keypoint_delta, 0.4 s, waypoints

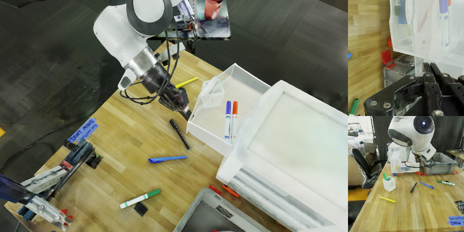R 46 659 342, 66 55 -50, 45 -83 -33, 0. Camera 906, 1 89 46, 100 -1 0

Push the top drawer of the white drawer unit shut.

R542521464520464486517452488
